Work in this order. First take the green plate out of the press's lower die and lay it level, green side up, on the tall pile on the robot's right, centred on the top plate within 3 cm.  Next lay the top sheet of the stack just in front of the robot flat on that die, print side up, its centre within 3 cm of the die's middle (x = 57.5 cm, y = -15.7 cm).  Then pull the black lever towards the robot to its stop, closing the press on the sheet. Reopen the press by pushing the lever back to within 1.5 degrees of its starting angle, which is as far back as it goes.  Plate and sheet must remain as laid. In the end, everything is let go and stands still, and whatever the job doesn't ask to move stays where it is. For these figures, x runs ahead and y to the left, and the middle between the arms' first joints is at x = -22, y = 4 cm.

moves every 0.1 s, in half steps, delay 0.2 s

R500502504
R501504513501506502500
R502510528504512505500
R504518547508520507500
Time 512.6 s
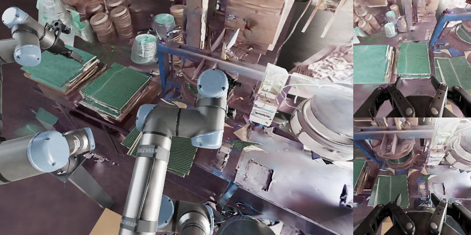C553 R541654375519589542591500458087 L377652456520588543589502455088

R504526566509526509500
R506534583512534512500
R504544599516542515500
R502552614517548518500
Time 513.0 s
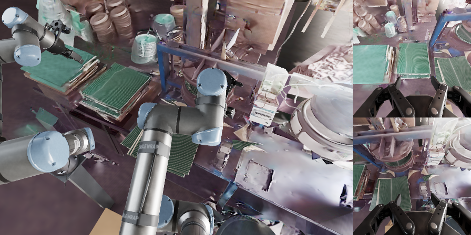C553 R542656379520588542587503452087 L377652456520588543589502455088

R501562625521554521500
R497570631524558524500
R493578638526562528500
R489586639529566529500
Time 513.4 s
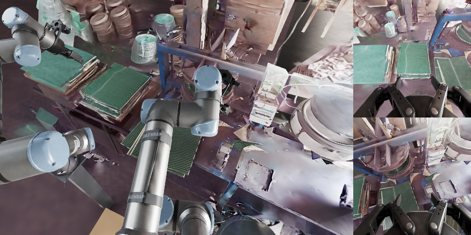C553 R542662392522587545576513436087 L377652456520588543589502455088

R485594639529568530500
R481600635531570534500
R476604630531570534500
R473606623532568536500
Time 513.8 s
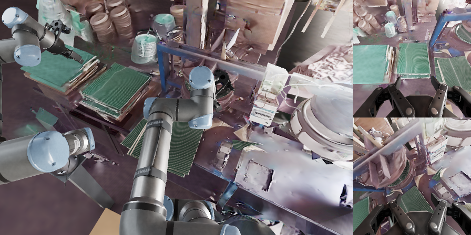C553 R541673411525584548551531420087 L377652456520588543589502455088

R470608615533568538500
R467608605533566538500
R468606597533564538500
R467602586532560536500
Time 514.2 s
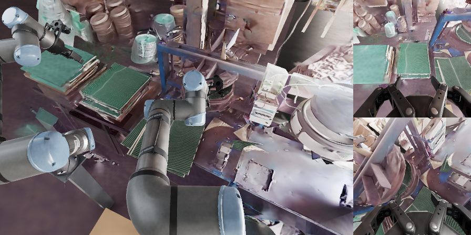C553 R538686426527581552521548415087 L377652456520588543589502455088

R468598574531556534500
R469590563528552531500
R472582553525546530500
R474572543523540527500
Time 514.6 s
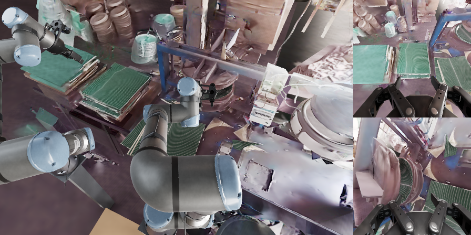C553 R534698436529578556492560420087 L377652456520588543589502455088

R477562535520534524500
R481550526516528519500
R486536517511520515500
R490524511506512508500
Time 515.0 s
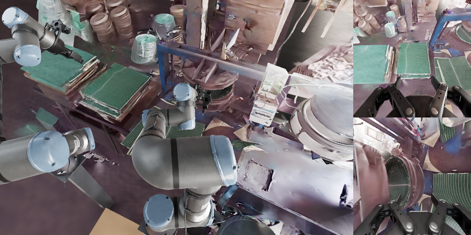C553 R531705440530576558474565428087 L377652456520588543589502455088

R494514507504508505500
R497508503
R498504501
hold
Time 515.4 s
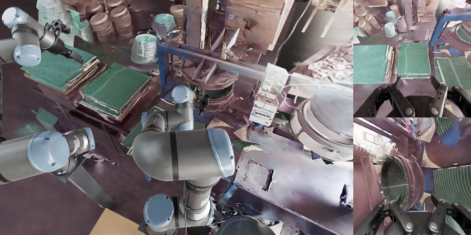C553 R530709442530575558467566432087 L377652456520588543589502455088

hold
hold
hold
hold
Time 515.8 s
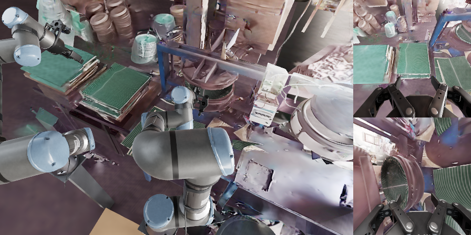C553 R530709442530575559466566433087 L377652456520588543589502455088

R503506507
R507514515
R511520519
R514524525
R514526526
R515528528
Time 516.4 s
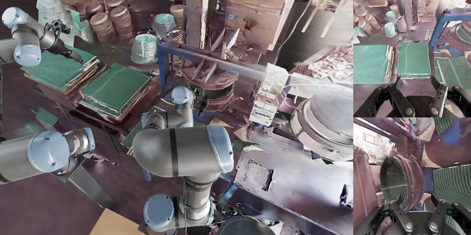C553 R530711443530575558466566433087 L377652456520588543589502455088

R513528529
R513528529
R513528529
R513528529
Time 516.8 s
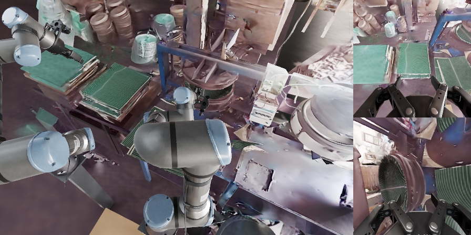C553 R532715447530575558466566433087 L377652456520588543589502455088

R513522523
R512520521
R512520521
R509516520
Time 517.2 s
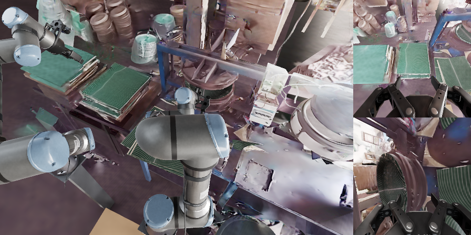C553 R533718449530575558466566433087 L377652456520588543589502455088

R509516520
R508516518
R508516518
R507514515
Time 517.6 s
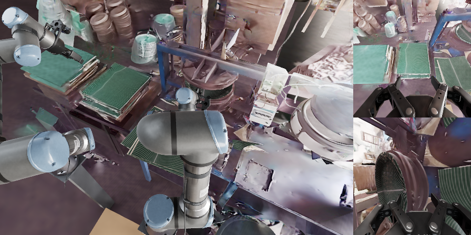C553 R534720452530575558466566433087 L377652456520588543589502455088

R507512515
R506512513
R508510512
R507510510
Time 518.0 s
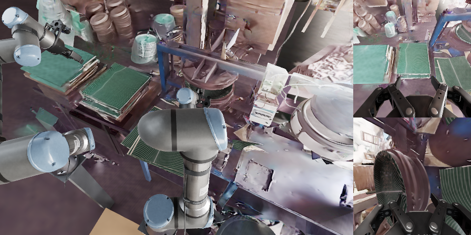C553 R535722453530575558466566433087 L377652456520588543589502455088

R506508508
R502506504
R500502500
R498500496
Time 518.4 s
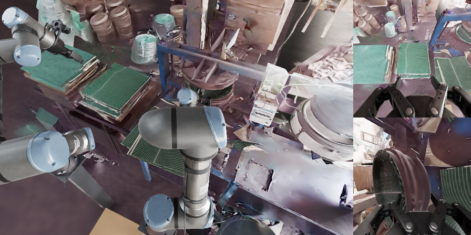C553 R536724454530575558466566433087 L377652456520588543589502455088

R497500495
R497500493
R495498494
R497498495
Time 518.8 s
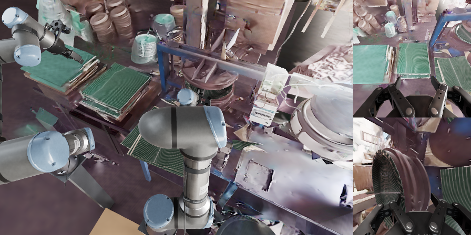C553 R536724454530575558466566433087 L377652456520588543589502455088

R497498495
R497498495
R497496495
R497496493
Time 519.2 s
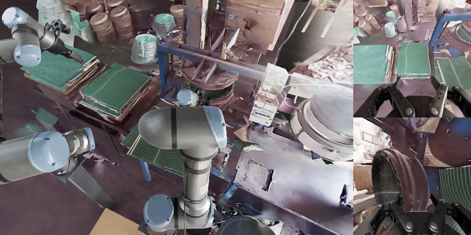C553 R535724453530575558466566433087 L377652456520588543589502455088

R497496493
R497496493
R497498493
R497498495
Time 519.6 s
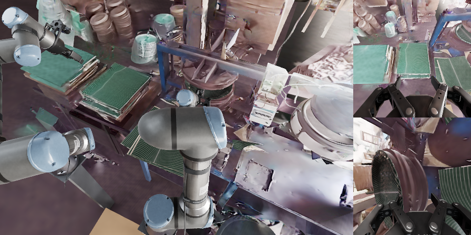C553 R535724453530575558466566433087 L377652456520588543589502455088

R497498495
R498500496
hold
hold
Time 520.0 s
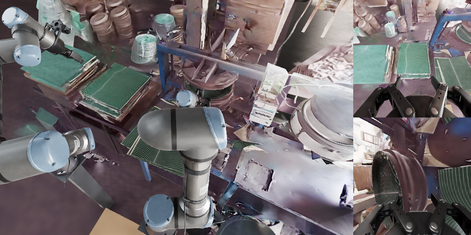C553 R535724452530575559466566433088 L377652456520588543589502455088

hold
R497498497
R496496495
R494492492
R492488488
R493486485
R492484484
R492484484
R492484484
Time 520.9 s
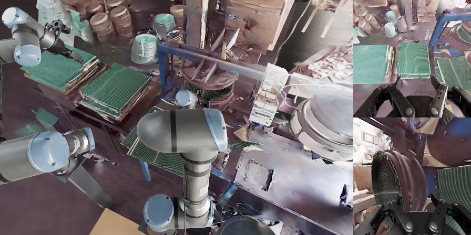C553 R534722451530575559466566433088 L377652456520588543589502455088

R492484482
R492482482
R489482481
R488482479
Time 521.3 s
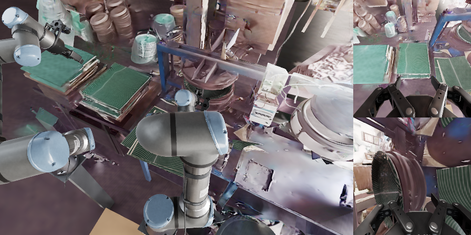C553 R533720449530575559466566433088 L377652456520588543589502455088

R488482479
R489482476
R490478478
R491476480
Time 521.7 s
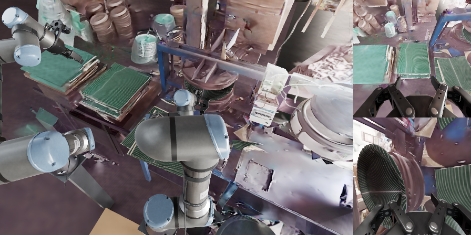C553 R532718446530575559466566433088 L377652456520588543589502455088

R493468485
R497462493
R498470496
R500476500
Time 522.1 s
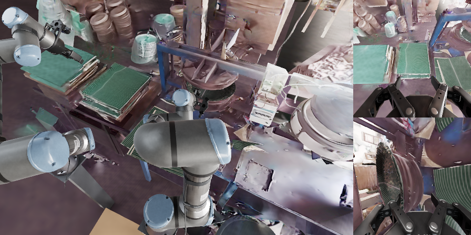C553 R531715444530575559466566433088 L377652456520588543589502455088

R501484502
R501490502
R501494502
R501494502
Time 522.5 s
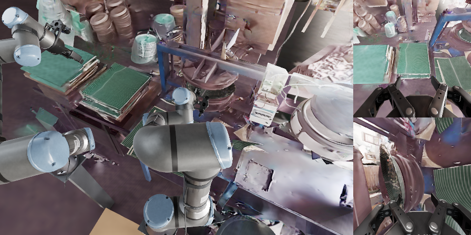C553 R531713444530575558466566433088 L377652456520588543589502455088

R500496500
hold
hold
hold
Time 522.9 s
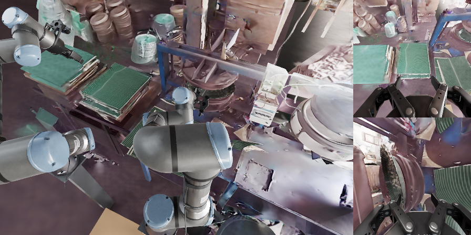C553 R531712444530575559466566433088 L377652456520588543589502455088

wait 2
R509492500504498494492
R517484503508498488492
R519482502509498487492
R526478503514498483490
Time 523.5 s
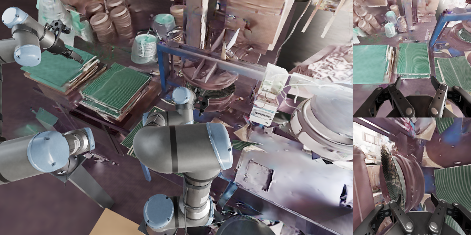C553 R531712444531575559466566433088 L377652456520588543589502455088

R528476503515498480478
R530474504518498476461
R533474505519498474461
R527474505518500476460
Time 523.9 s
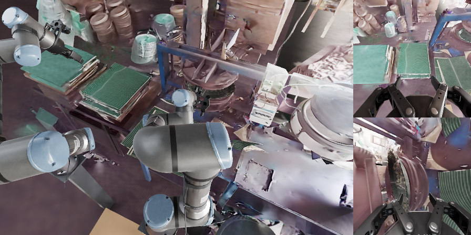C553 R534709445535569563472572437079 L377652456520588543589502455088

R521476508516500477460
R513480509513500481460
R508484507510500484460
R505492506508500490461
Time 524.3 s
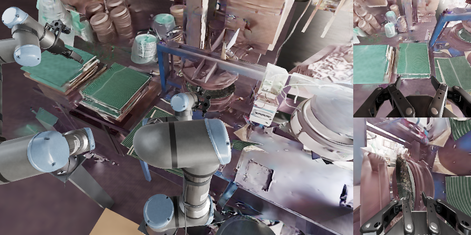C553 R537705446541560568480579442040 L377652456520588543589502455088

R502496504504500494469
R501500502503500497483
R500502500501500497490
R495494494509500500490
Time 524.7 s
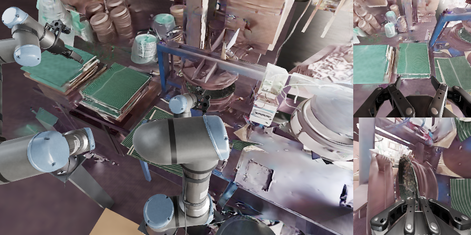C553 R538704446544556570484582445010 L377652456520588543589502455088

R491486486516502501490
R488480479524504504490
R486474475528506504490
R485474472528512504490
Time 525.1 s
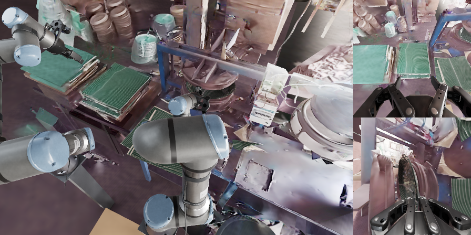C553 R538703446544553572484584448010 L377652456520588543589502455088

R483474468528518504490
R481478465521530503490
R481484463517542503490
R480488461512552501490
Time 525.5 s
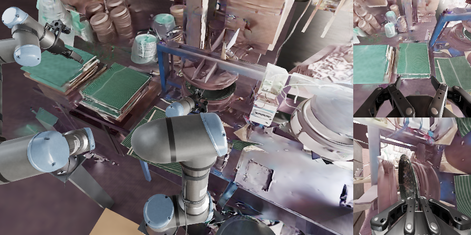C553 R536700443547545576481589459010 L377652456520588543589502455088

R478494462506560499490
R478494462504564498490
R476494463504566498490
R476492463504568498490
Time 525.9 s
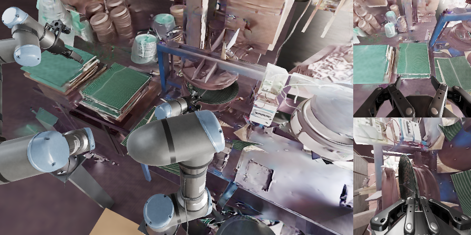C553 R534699438561542567472591468010 L377652456520588543589502455088

R476492463503568497490
R475492461503568497490
R476492458501568497490
R481490465501556497490
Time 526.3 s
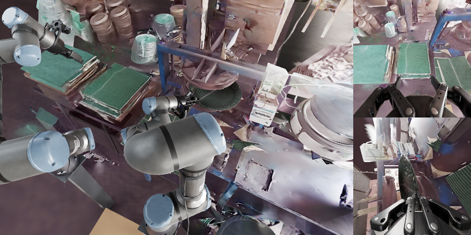C553 R531700434577542548465591477010 L377652456520588543589502455088

R482490462501558497490
R483488459501558497490
R485490463501552497490
R486490465501550497490
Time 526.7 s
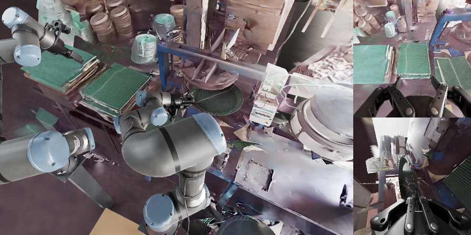C553 R528700431585542530461591485009 L377652456520588543589502455088

R486492469501546497490
R487494473501542497490
R489494476500536500490
R488488475500540500490
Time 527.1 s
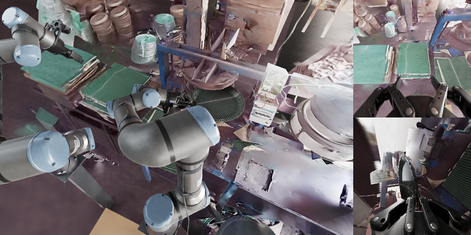C553 R526699427591541510459591495009 L377652456520588543589502455088

R487482473500546500490
R488474470500550500490
R489466472500552500490
R494470477500540500490
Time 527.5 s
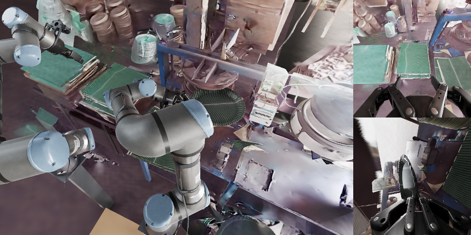C553 R525698424591541497459591501009 L377652456520588543589502455088

R497478484500526500490
R498486490500516500490
R499492494500508500491
R500494496
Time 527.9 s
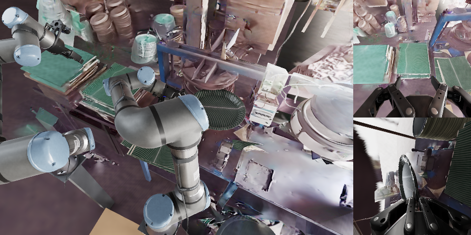C553 R523695422589541482459591508009 L377652456520588543589502455088

R501496497
R501498497
hold
hold
